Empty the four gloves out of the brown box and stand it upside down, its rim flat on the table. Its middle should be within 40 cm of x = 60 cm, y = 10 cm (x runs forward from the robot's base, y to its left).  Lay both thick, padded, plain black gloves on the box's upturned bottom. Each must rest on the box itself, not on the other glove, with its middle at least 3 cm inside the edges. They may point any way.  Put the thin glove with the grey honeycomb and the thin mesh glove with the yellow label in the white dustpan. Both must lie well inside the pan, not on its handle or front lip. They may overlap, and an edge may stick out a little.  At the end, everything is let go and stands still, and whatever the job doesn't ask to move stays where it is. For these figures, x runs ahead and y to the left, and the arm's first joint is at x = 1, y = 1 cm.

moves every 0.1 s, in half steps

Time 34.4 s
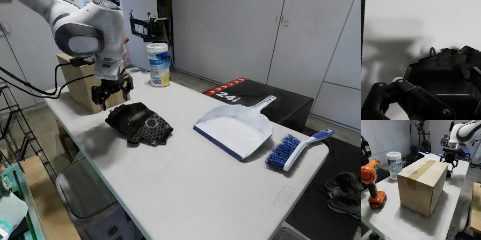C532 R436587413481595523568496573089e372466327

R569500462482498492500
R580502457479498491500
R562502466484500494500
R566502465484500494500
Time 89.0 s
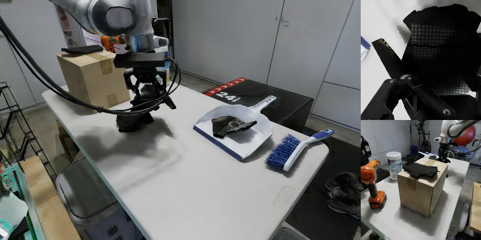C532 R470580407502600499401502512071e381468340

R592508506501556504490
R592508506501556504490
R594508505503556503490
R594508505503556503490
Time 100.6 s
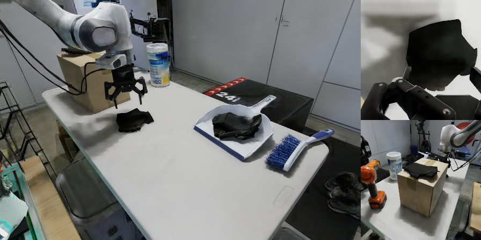C532 R447592417499600500594501534089e380468339

R508492498
R506494499
R506498499
R503500497
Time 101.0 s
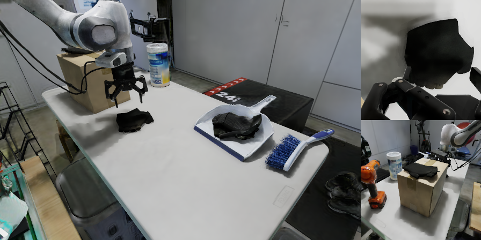C532 R447591417500600500594500534089e379468338

hold
hold
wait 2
R498526500
R498548500
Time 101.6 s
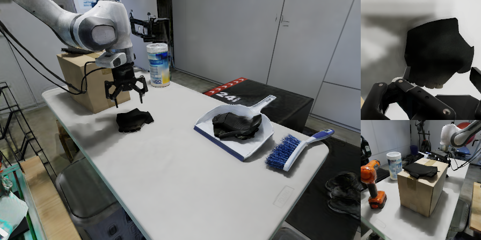C532 R447591417500600500594500534089e379468339

R499548502
R499558504
R500558508
R500552510
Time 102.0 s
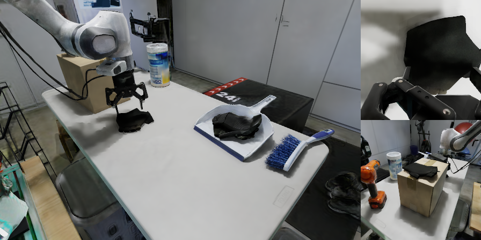C532 R447597416501600498594500534089e380468342

R500548508
R502542508
R502536508
R502532508505496503500
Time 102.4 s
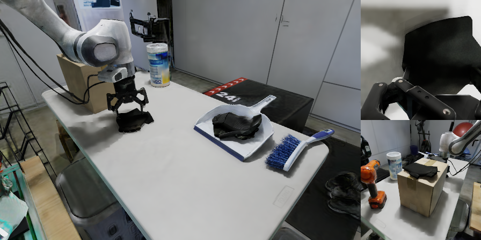C532 R447603416501600498594500533089e381469347

R502528508505496503500
R501528506505496503500
R501528506
R501524506
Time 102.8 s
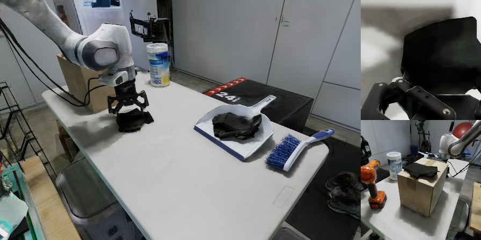C532 R447606417501600498594500533089e381470349

R503518505
R503514505
R504510507
R502508508
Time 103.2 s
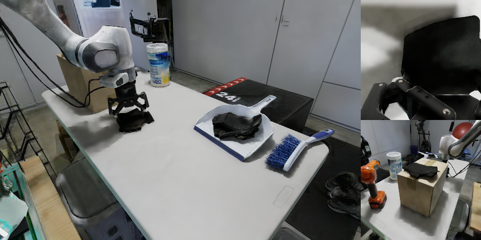C532 R447607417500600498594500533089e381470350

R502508508
R503508505
R503506503
R502504501
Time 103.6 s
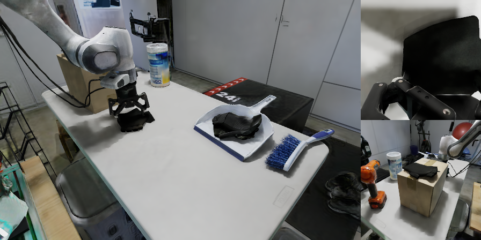C532 R447608417500600500594500534089e382471351

hold
hold
hold
R500502500498500500460
